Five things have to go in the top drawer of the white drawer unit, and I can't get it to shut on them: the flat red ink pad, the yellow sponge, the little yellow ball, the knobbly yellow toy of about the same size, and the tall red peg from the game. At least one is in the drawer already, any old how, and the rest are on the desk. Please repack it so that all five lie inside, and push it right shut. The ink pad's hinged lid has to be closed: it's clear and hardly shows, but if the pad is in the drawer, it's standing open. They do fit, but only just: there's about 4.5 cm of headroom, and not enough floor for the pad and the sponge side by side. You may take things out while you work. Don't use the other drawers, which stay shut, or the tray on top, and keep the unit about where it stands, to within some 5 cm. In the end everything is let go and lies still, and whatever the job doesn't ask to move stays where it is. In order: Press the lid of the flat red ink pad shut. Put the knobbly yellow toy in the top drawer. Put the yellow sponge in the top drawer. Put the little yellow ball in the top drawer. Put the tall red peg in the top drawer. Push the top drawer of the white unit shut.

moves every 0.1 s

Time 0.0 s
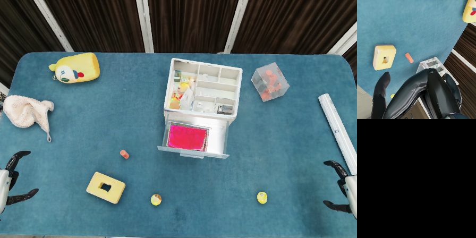C570 R600670266442575531499462592097e611591191 L402665274558567546492448585095e375598198

R491509498497494500493 L513499504498502503500
R482519496493488499492 L526497508496505505500
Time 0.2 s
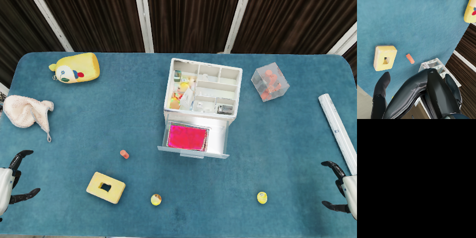C570 R598672266441576526495464593095e611592192 L405665275556570544496449586095e375597200

R470532493489481499487 L545494513494509507500
R463539492486476499490 L554493516493510510500
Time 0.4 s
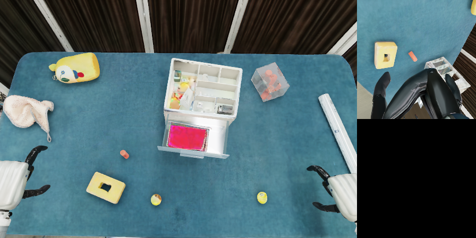C570 R592678264438578511482472594084e610593196 L414664278553576537505453588095e376594204

R458544491484472498485 L563492518492511509500
R457545491484471497490 L563493518491511509500
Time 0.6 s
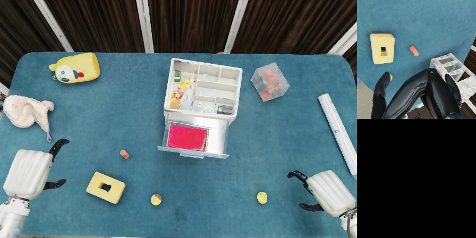C570 R584687263439578490463483591073e609595203 L426663282549582529515459590095e378591211

R460543491486473498487 L561493522491511510500
R462539492487475498492 L559492527491511510500
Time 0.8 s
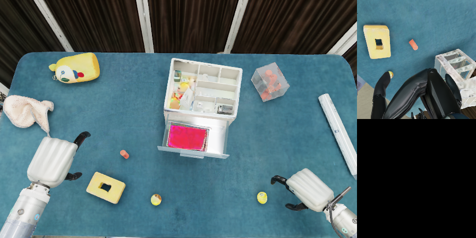C570 R578694261441577475451490586066e607598209 L435662285546586522523464591095e381589218

R472530493490481498493 L560492526491511510500
R479521495493486499500 L561493523491511510500
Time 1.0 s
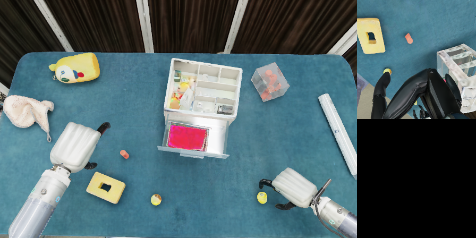C570 R571700260447575461439497579060e603602215 L447660291540591514532472590095e387584229

R491511497496493499500 L564493512491511510500
R495503499 L565492505492511511500
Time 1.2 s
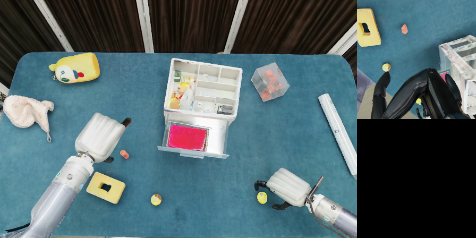C570 R569703260450574456434500575058e602604218 L463659294531595503543483588095e400576239

L565493507491511511500
L564493514491511511500
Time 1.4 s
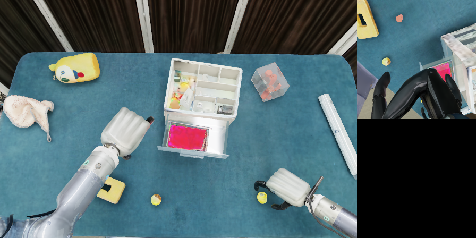C570 R569703260450574456434500575058e601604218 L476658296523597495551492585095e413570245

L560492517492511510500
L557492516492510509500
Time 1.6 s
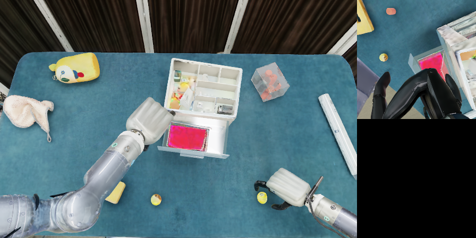C570 R569703260450574456434500575058e601604218 L487656300514598489558501581095e424563247

L543497510493507506500
L533497506495505504500
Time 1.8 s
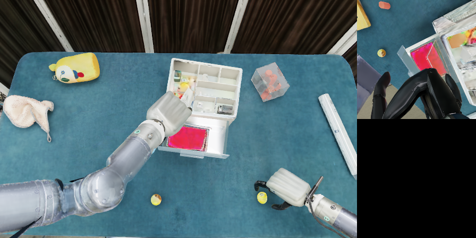C570 R569703259450574456434500575058e601604218 L495655302510598484562507578095e433560246

L514501503497502503500
L506499500
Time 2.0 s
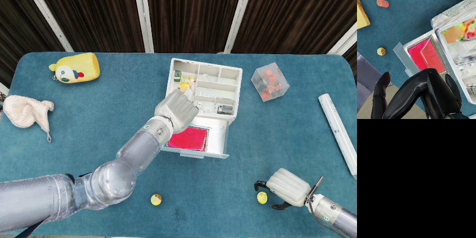C570 R569703259450574456434501575058e601604218 L498654302508598483563508577095e437559246

L499502499
hold
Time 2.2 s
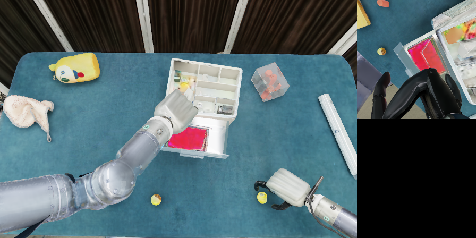C570 R569703259450574456434501575058e601604218 L498655302508598482563509577095e437559246

hold
L499511500
L499522500
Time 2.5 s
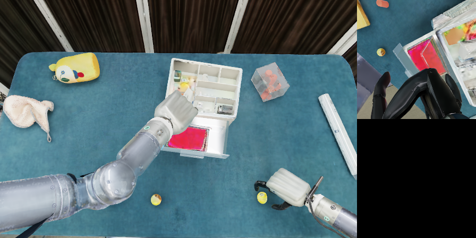C570 R569703259450574456434501575058e601604218 L498657302508598482563509577095e437561247

L499525496
L500521494499500501500
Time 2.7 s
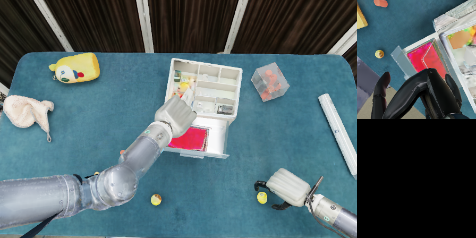C570 R569703259450574456434501575058e601604218 L498661302508598482562509578095e437564249

L499515487496500503500
L498510481494500505500
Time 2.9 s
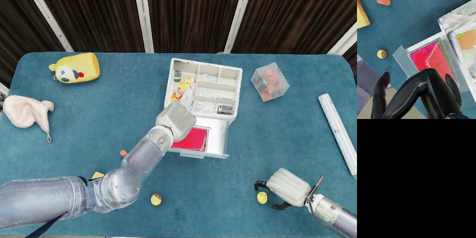C570 R569703259450574456434501575058e601604218 L497665298505598479562514577095e440565249

L498510480491500507500
L498513480490500508500
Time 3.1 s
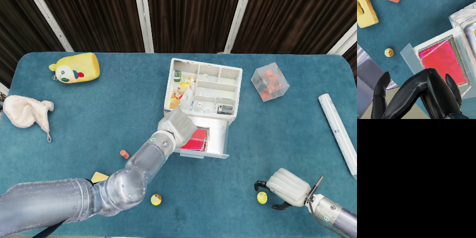C570 R569703259450574456434501575058e601604218 L496667294499596473562522576095e444562247

L500514487490499507500
L502517490490499506500
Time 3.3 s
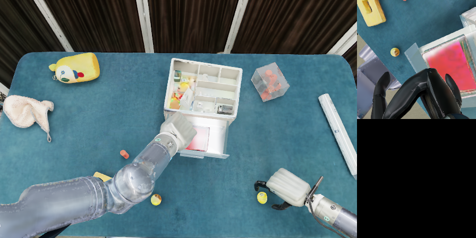C570 R569703259450574456434501575058e601604218 L496671292493594466560531574095e450561246

L503514496493499504500
L503512498495499503500
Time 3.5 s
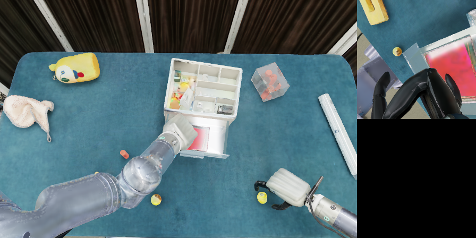C570 R569703259450574456434501575058e601604218 L496673291491592463559535573095e455561244

L502506499497499501500
L501503498
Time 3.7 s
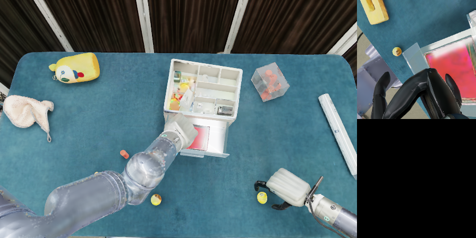C570 R569703259450574456434501575058e601604218 L497674292491592461558537573095e458561243

L500503497
L501502497
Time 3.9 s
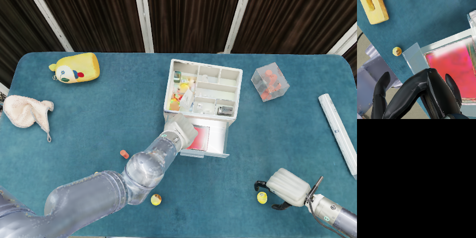C570 R569703259450574456434501575058e601604218 L497674292491592461558537573095e458561243

L501502497
L500502497
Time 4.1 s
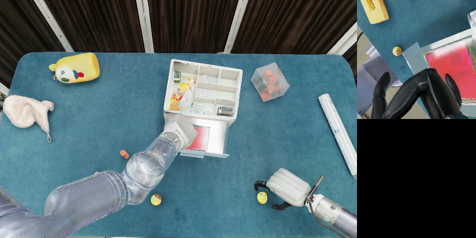C570 R569703259450574456434501575058e601604218 L497674292491592461558537573095e458561243

L500502498
L500502498
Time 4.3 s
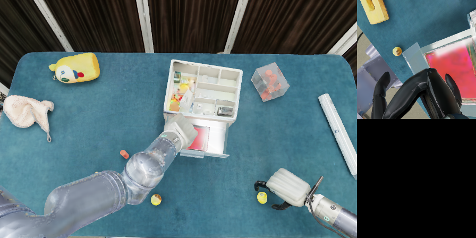C570 R569703259450574456434501575058e601604218 L497674292491592461558537573095e458561244

L500501498
hold
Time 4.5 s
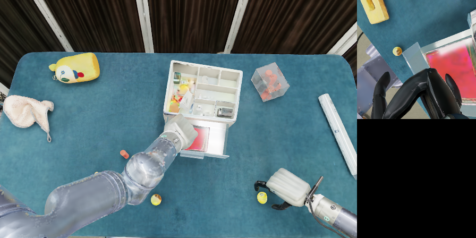C570 R569703259450574456434501575058e601604218 L496674291491591460558537573095e458561244

hold
hold
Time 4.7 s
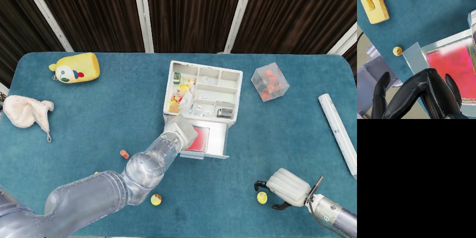C570 R569703259450574456434501575058e601604218 L496674291491591460558537572095e458561244

hold
R500513500 L501498500
R500525500 L501495500
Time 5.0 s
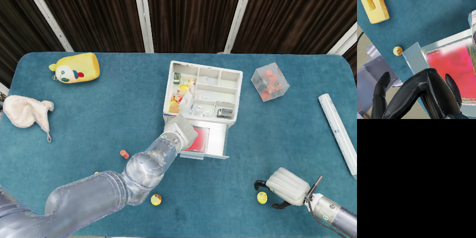C570 R569704260450575456434501575058e601606218 L496674291491591460558538572095e459561243

R498528498 L500487500
R498525498 L500480501
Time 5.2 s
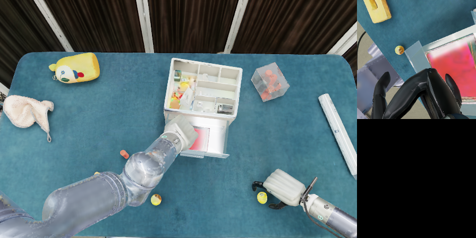C570 R569711260450575456434501575058e599614217 L497672290490591460559538571095e459559242

R499514499501500501460 L497469501
R499505498500500501460 L495462500502498498500
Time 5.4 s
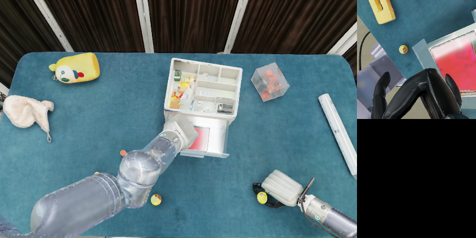C570 R569714260450575456434500575032e597617216 L496668289489591460559539571095e459556240

R500500499500501501472 L485472498502495495500
R500500499500500500481 L484487498502496496500
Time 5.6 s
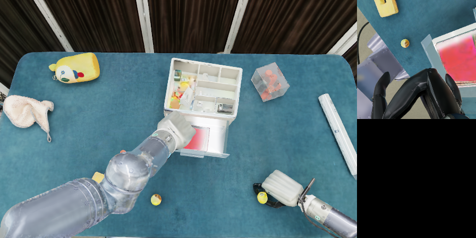C570 R569714260450575456434500575026e597617216 L495662288497591459557535574095e455550238

R499500499500500500481 L472493496504499498500
R500500500500500500481 L460496490505494491500
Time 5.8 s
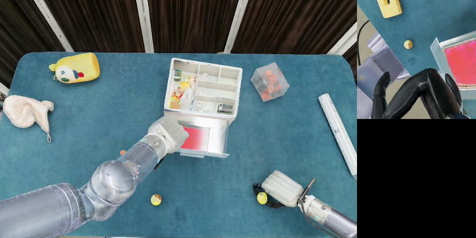C570 R569714260450575456434500575026e597617216 L489662285501592460556533576095e443551240

R500500500 L443500489507492489500
L438510488508491488500
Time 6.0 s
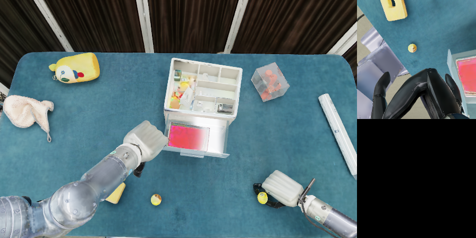C570 R569714260450575456434500575026e597617216 L477663281512592463554525580095e424555241

L440518487508491488500
L447531487506491489500
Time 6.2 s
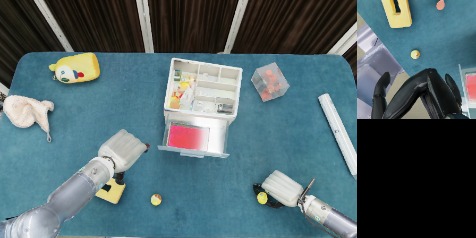C570 R569714260450575456434500575026e597617216 L466668278522592468550517585095e407565239

L451540489506491490500
L457547487505492490500
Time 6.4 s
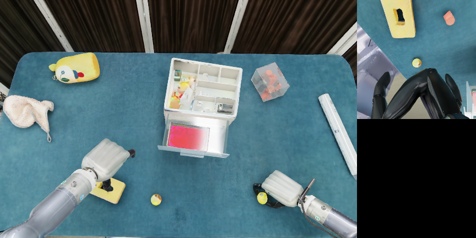C570 R569714260450574456434500575026e597617216 L457677275531591472547511588095e394578234

L458549488504493491500
L460547490504493492500
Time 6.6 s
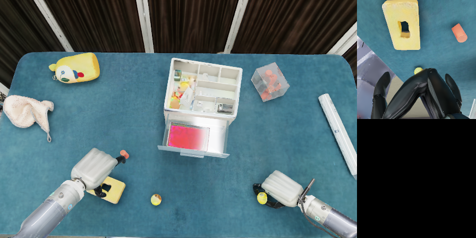C570 R569714260450574456434500575026e597617216 L449687272539589476542506590095e384590224

L462544490504494493500
L470533492503496496500
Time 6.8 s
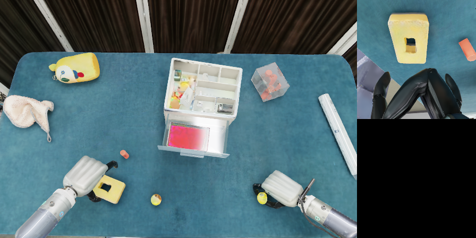C570 R569714260450575456434500575026e597617216 L443695270545587479539502592095e380600213

L476525495503497498500
L489511500
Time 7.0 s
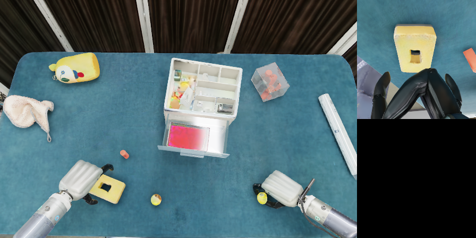C570 R569714260450575456434500575026e597617216 L440699269548586481537500593095e378604208

L493504501
L497499503
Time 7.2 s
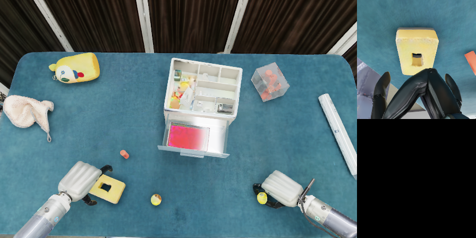C570 R569714260450575456434500575025e597617216 L439699269547586481537500593095e378605207

L497499503
L497500502
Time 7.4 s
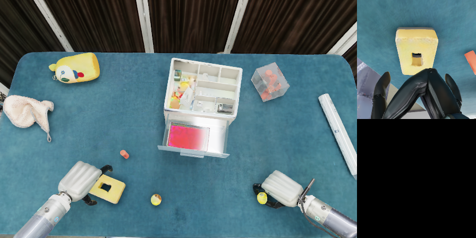C570 R569714260450575456434500575025e597617216 L439699269547586481537500593095e378605207

L497500502
L497500502
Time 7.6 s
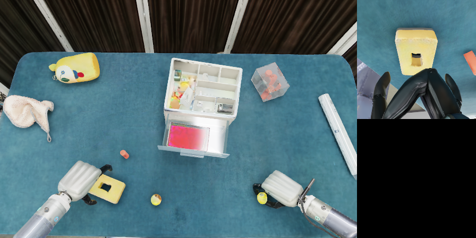C570 R569714260450575456434500575025e597617216 L439699269547586482537499593095e378605207

L498500501
hold
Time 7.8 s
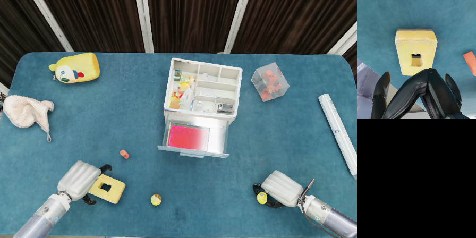C570 R569714260450575456434500575025e598617216 L439699269547586482537499593095e378605207

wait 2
R499485502501500499490
R498471505502499498490
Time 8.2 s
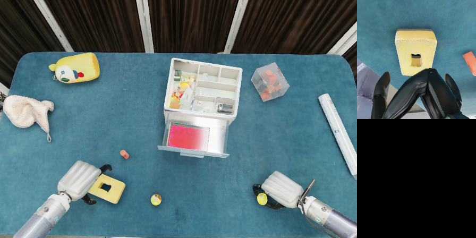C570 R569712259451575456434500575025e599615216 L439699269547586482537499593095e378605207

R493460521508495492490
R488460531513492485490
